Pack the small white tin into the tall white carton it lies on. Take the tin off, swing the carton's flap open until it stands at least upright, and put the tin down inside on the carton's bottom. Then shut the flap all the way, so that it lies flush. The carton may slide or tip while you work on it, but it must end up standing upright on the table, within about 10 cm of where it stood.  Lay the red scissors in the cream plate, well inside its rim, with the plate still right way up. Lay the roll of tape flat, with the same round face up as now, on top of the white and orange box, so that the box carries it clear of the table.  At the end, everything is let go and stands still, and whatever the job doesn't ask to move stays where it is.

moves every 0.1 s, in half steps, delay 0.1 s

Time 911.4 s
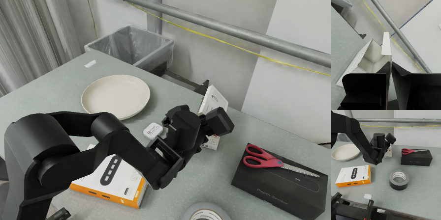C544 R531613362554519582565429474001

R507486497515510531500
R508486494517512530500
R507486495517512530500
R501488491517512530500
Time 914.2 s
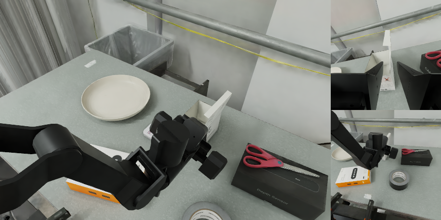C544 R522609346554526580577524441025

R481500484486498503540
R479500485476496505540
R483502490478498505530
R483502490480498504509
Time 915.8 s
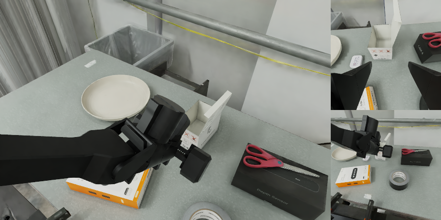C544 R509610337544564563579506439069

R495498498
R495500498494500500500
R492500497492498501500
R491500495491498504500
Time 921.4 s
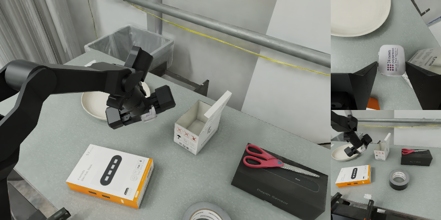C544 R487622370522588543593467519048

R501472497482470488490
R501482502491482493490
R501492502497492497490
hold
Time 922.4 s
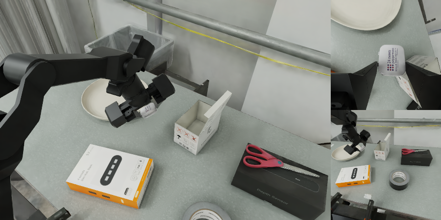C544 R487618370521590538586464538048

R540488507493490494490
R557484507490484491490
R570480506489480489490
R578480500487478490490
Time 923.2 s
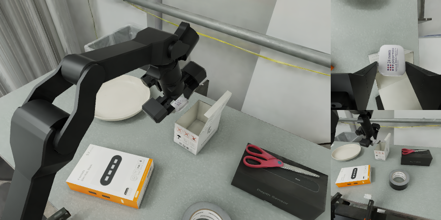C544 R512612371522593530570463562048

R558492478489482494490
R543494482491486495490
R526496489495492498490
R509500496
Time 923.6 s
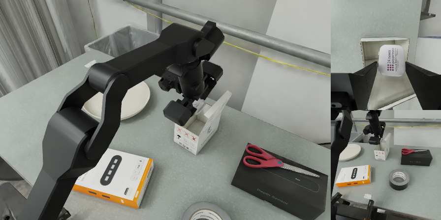C544 R523611367522594526560466572048

hold
hold
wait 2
R503510503
R505524507
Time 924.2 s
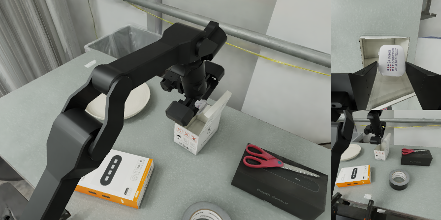C544 R524611367522594526560466573048

R505530507
R505532507
R506528508
R506526508
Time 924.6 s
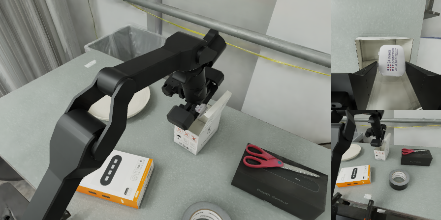C544 R525617368522594526560466573048

R505526507
R507528506
R508530508
R506530508
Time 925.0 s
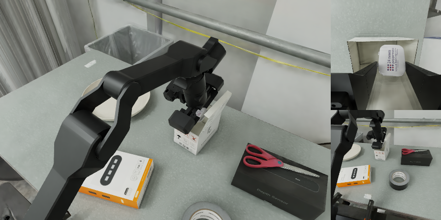C544 R526622369522594526560466573048

R506528508498498501490
R507526506
R508526508
R506526508
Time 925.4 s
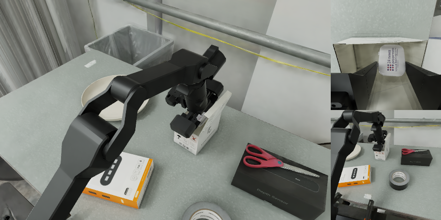C544 R527628371521594525559467573048

R506528508
R507526506
R508528508
R506528508
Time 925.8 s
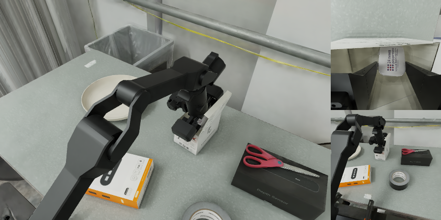C544 R528633372521594526559467573048

R502514506499500503514
R501500502501500502510
R499502498500500500507
R499502498500500500495
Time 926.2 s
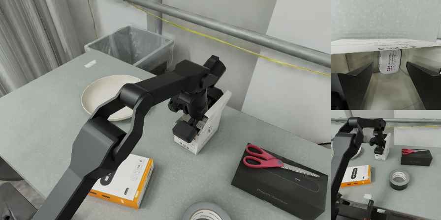C544 R528635373521594526560467573057

R496492495498500501505
R493478494
R494472492
R497470493502502499460
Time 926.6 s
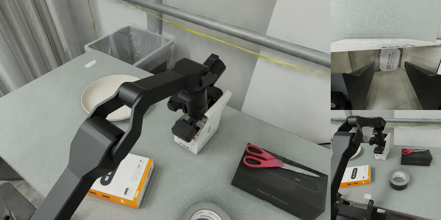C544 R527633372520595525560468574055

R494472492502502499460
R492470492502500499460
R492472492500500500480
R495478493
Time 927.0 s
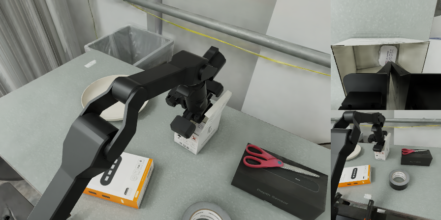C544 R526627371521594526560467573000

R495476493
R495472493
R492470492
R492470492
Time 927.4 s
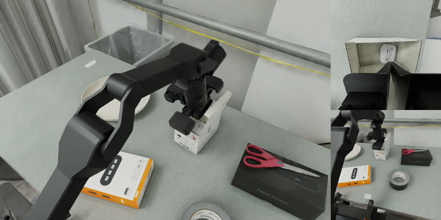C544 R525622370521594526560467573000

R495476493
R500474494507510501500
R502472495513520505500
R505476496513520505500
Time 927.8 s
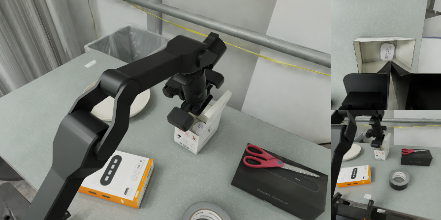C544 R525617368521594527563466570000

R505476496512520508500
R506474493514524507500
R505476496511520506500
R506478493512520508500
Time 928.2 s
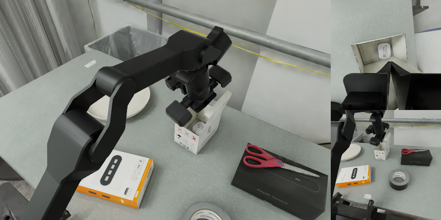C544 R526612368521592532574464556000

R504472494515522509500
R504476494514522507500
R504478494511522506500
R504476494512522508500
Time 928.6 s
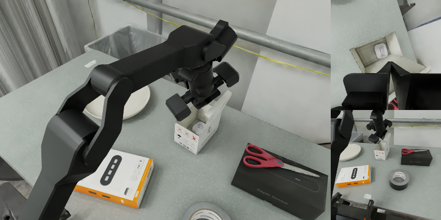C544 R527607367522591536583463541000

R504476494512520508500
R506476493512520508500
R508474492514524507500
R506476493513520505500
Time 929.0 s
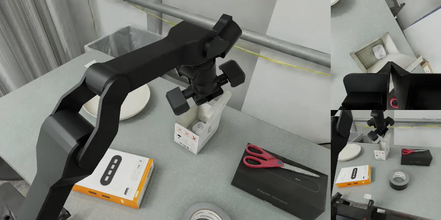C544 R528602366523588540591465523000

R507476491511520506500
R509476490514522507500
R508478492511520506500
R510478492512520508500
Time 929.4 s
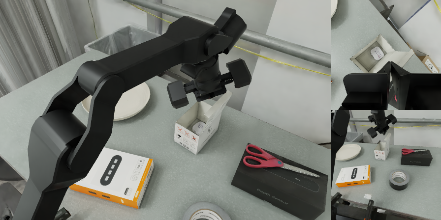C544 R530598364526586544594468508000

R511476489514522507500
R510480487513520505500
R512484487512522508500
R515486485515524509500
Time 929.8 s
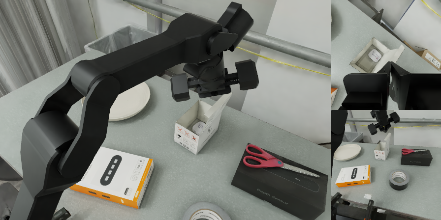C544 R532594362529584547596472492000

R514488486512520508500
R515500483511520506500
R515506485513520505500
R515512485511520506500
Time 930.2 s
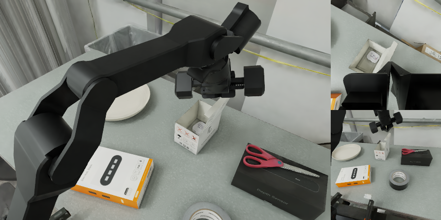C544 R535593360532581549594478476000

R513512488511520506500
R510514492511518506500
R508516492511516506500
R508514492509514505500
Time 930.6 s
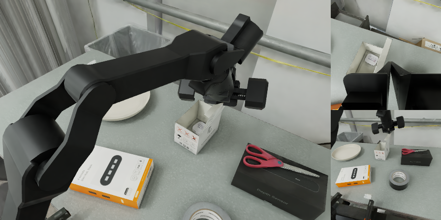C544 R537596358535579550591484461000

R507512495508514503500
R505510496506512504500
R506512493506512504500
R505510496506510504500
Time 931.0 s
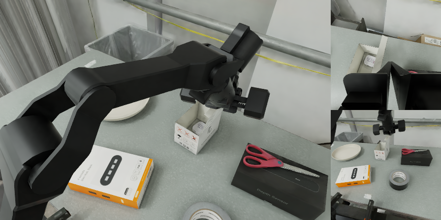C544 R539598357537578551588489453000

R505510496506510504500
R503510497505508502500
R501506497504506500500
R503506497503506503500
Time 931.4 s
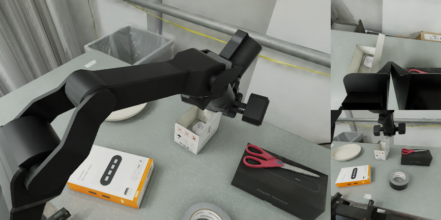C544 R539600356539576551585492447000

R501506497503508503500
R503508497505508502500
R503510497505508502500
R503508497505508502500
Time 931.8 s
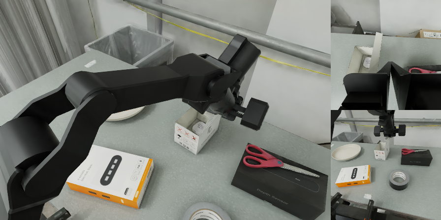C544 R540602356540576551582495443000

R503506497505508502500
R503508497505508502500
R501508497503508503500
R501504497503506501500
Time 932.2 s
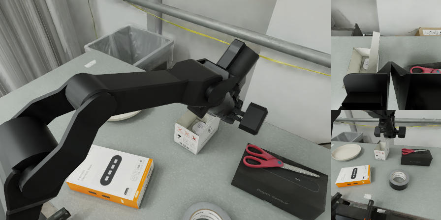C544 R540603355542575552579499439000

hold
hold
hold
hold
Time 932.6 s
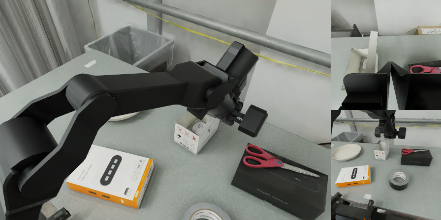C544 R541604355543575551578499437000

R492500508
R483498516500498500500
R479500522
R479500522500498500500
R478500520
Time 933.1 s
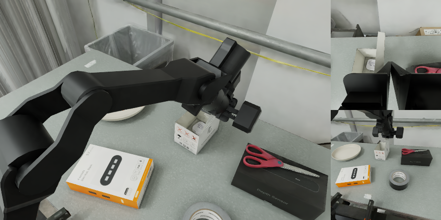C544 R537603358542575552578499438000

R477500518
R477498518
R477498518501498502500
R479498517
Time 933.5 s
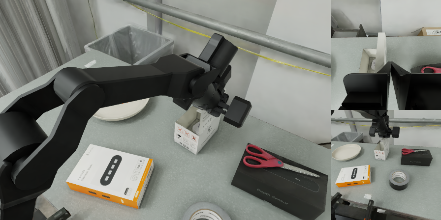C544 R533603362542575552579499438000

R481500517
R479506517
R477508518
R479508517
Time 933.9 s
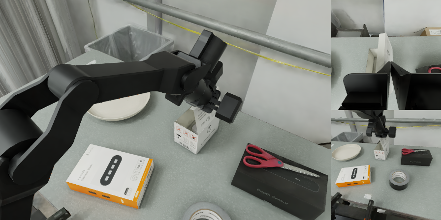C544 R529604365541575552579500439000

R481510517
R480514515
R480518515
R481516517
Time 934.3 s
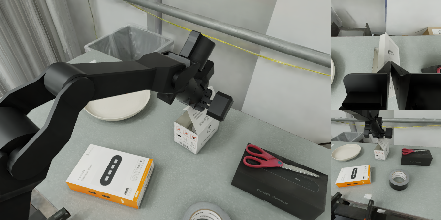C544 R525606368541575552579499439000

R483520516
R486524512
R486524512
R486526512
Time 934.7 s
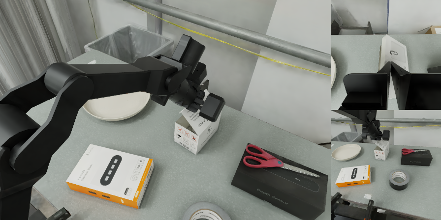C544 R521609371541575552579499439000

R492518506
R495518504
R495526504
R495530504
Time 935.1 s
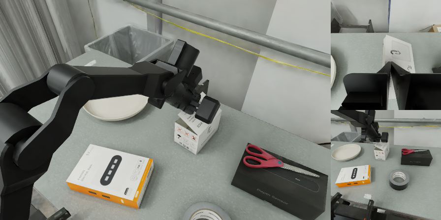C544 R520613373541575553579499439000

R495530504
R495526504
R495522504
R496516502
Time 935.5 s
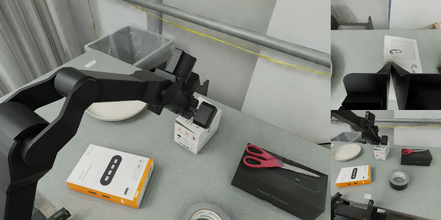C544 R519618373541575552579499439000

R500514500
R500518500
R500518500
R499518498
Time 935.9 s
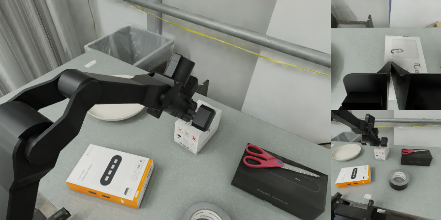C544 R518621374541574553579499439000

R499520498
R499504498
R498488496
R498494496
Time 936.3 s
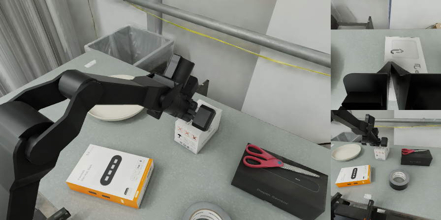C544 R519621374542574553579499439000

R498490496499502503540
R500480500500502500540
R501482502502500499540
R502494499500500500534
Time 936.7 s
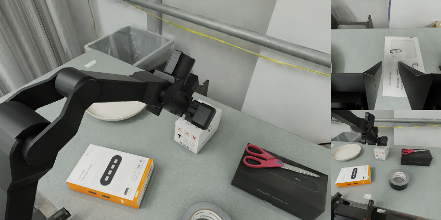C544 R518618373541575552579499438039

R499502498500500500517
R500500500500500500508
hold
hold
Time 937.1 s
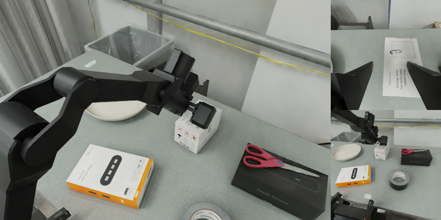C544 R518618373541575552579500438063

hold
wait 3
R515500494501506502500
R553500476498522505500
R599498451497544508500
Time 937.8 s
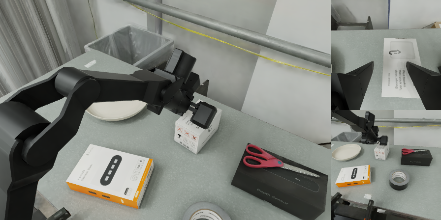C544 R520618373542575551577500436062

R636496420496564510500
R653496394496576510500
R651494373498580510500
R636494362499578507500
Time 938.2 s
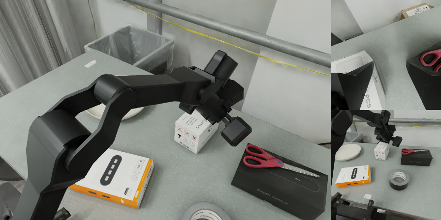C544 R547618356555580526542501409062

R611496365498568505500
R579496387499554503500
R545496430498534501500
R517498473500514500500
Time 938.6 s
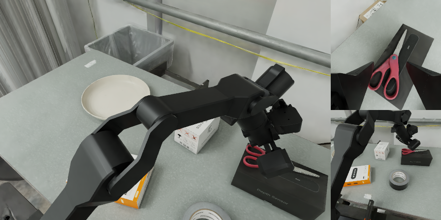C544 R568617331558581499499500400062

R503498497
hold
hold
hold
